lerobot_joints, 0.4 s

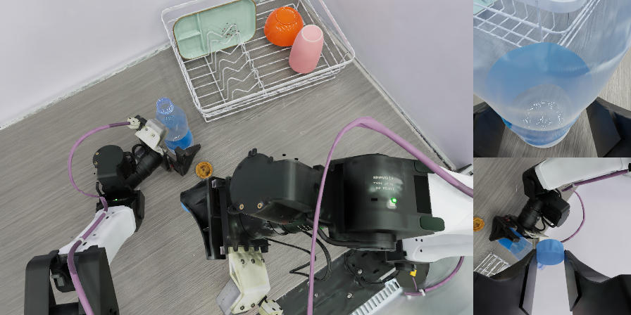R joints 53 79 84 -46 -8 -96, 249 7 299, 34 68 -65, 30 58 76, 31. L joints -25 136 77 47 46 7, 469 -45 50, 31 -94 -13, -95 -32 3, 86. Camera 142 8 758, 28 -18 -94, -53 -85 0
{"right_j1.pos": 52.9, "right_j2.pos": 79.2, "right_j3.pos": 84.4, "right_j4.pos": -46.4, "right_j5.pos": -7.8, "right_j6.pos": -96.4, "right_grip.pos": 35, "left_j1.pos": -25.0, "left_j2.pos": 136.3, "left_j3.pos": 77.3, "left_j4.pos": 47.5, "left_j5.pos": 46.2, "left_j6.pos": 6.9, "left_grip.pos": 99}

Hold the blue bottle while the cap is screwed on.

{"right_j1.pos": 52.9, "right_j2.pos": 79.2, "right_j3.pos": 84.4, "right_j4.pos": -46.4, "right_j5.pos": -7.8, "right_j6.pos": -96.3, "right_grip.pos": 0, "left_j1.pos": -24.8, "left_j2.pos": 136.3, "left_j3.pos": 78.1, "left_j4.pos": 48.2, "left_j5.pos": 46.2, "left_j6.pos": 6.4, "left_grip.pos": 100}
